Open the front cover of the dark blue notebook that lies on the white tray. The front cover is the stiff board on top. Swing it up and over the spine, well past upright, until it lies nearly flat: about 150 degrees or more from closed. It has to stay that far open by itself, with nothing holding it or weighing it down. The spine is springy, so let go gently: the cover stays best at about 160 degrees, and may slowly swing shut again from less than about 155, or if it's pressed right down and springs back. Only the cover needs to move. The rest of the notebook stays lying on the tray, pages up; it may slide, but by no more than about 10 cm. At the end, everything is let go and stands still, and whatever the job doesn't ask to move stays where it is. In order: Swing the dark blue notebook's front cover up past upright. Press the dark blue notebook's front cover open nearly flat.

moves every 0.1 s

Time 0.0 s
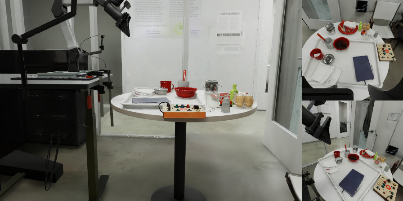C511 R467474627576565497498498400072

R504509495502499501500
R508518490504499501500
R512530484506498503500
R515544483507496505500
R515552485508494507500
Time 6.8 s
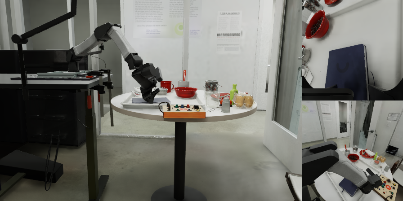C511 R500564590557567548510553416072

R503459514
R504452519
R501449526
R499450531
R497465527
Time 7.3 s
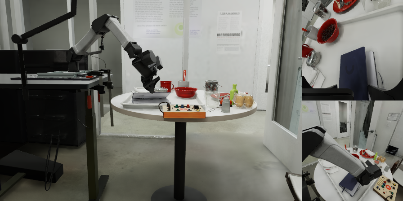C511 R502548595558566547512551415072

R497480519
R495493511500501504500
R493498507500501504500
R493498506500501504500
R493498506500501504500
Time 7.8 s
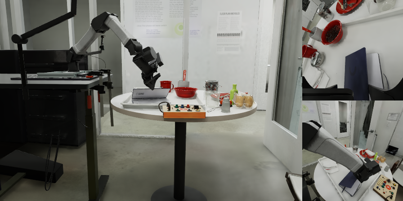C511 R501546598558566548512551415072

R495497505500501503500
R499495504
R502494502
R503495500
R502498499
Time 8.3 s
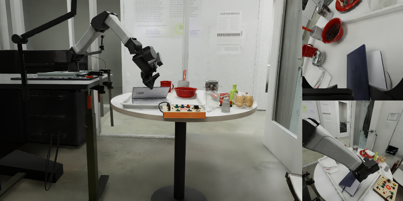C511 R500545599556568548510552415072

R501500498
R501500498
R501500498
R501500498
R501500498
R501500498
R501500498
R501500498
R501500498
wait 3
R499493506
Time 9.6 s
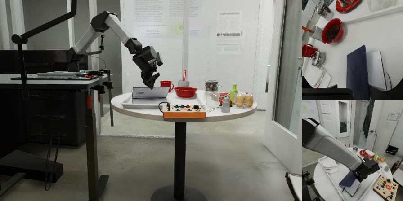C511 R501545599557567548510551415072

R498487513
R496477524
R497470535
R497472543
R497478546
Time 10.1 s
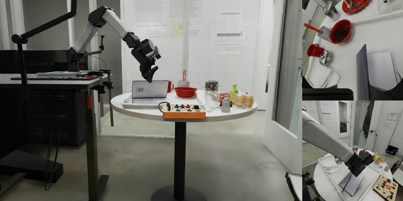C511 R498535610557567548512550414072

R497486540
R496493538
R496497539
R496498541
R497501543
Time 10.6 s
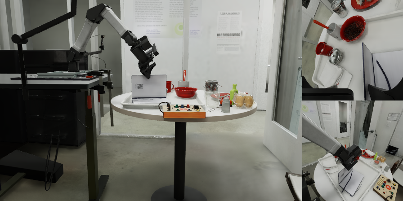C511 R495532626555568548512551415072

R498505543
R499508540
R499514537500503500500
R500518535500503499500
R501520533500503499500
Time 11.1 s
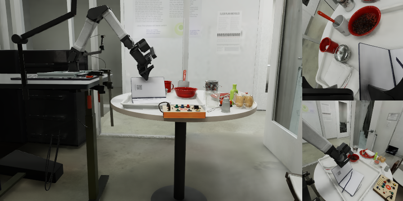C511 R492537643555568548513550415072

R502524529500503499500
R503527524500503499500
R502530518500503500500
R499534514500503502500
R498533511500503503500
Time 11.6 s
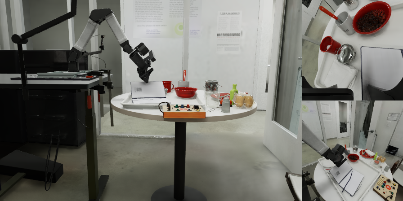C511 R493543652558567547514549414072

R498529509501502503500
R498526507501502503500
R497524505500501503500
R495525506500501504500
R494525506500501504500
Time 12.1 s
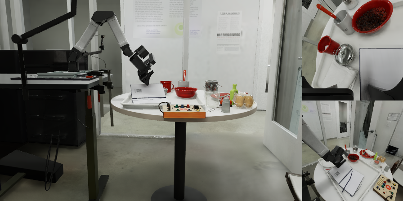C511 R494546654559566547513549414072

R493526507500500505500
R492525506500500505500
R493522504500500505500
R494519503500501504500
R494518503500501504500
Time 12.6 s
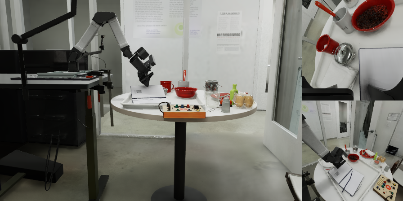C511 R494548654559566547513549414072

R493518503500501505500
R492518503500500505500
R493516502500500505500
R495510501500500503500
R498503500
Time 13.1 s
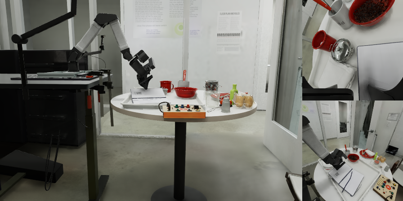C511 R492553655557568546511550414072

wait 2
R500498500
R500497500
R501495499
R501494498
R501492498
R502490497
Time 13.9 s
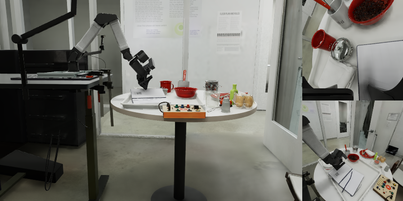C511 R491553655556569546510550414072

R503486496
R504483495
R504472491
R505461487501500497500
R500448481501499496500
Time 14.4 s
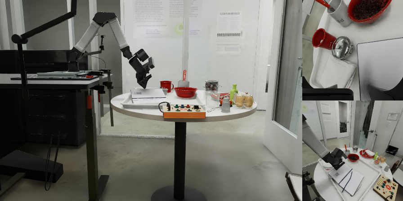C511 R490550654554570546508550414072

R495440475501499496500
R485438473501498496500
R475441474501498498500
R470454479501497501500
R470465484501497502500
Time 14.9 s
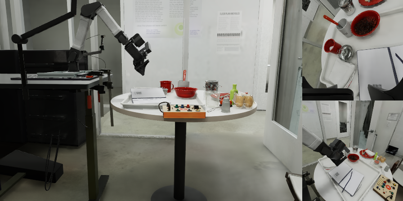C511 R487528643559567544509549413072

R478481492501496503500
R483491497502496503500
R489496500502497502500
R493495500
R496494499
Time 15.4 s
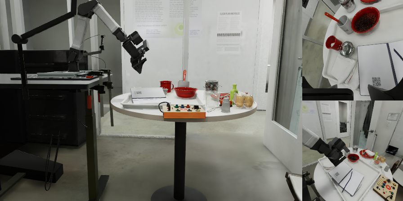C511 R483526643556569546509550414072

R497493498
R498493498
R499493499
R500494500
R500497501
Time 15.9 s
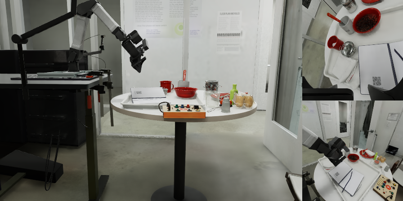C511 R482524642556568547511551414072

hold
hold
hold
hold
hold
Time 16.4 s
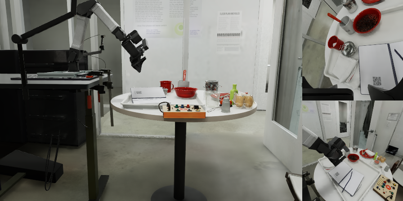C511 R482524642556568547511551415072

hold
hold
hold
hold
hold
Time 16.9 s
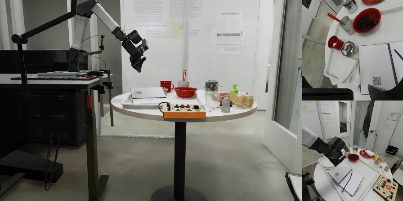C511 R482524642556568547511551415072

hold
hold
hold
hold
hold
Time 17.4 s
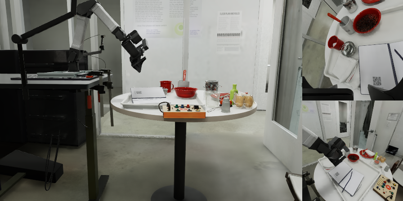C511 R482524642556568547511551415072

done
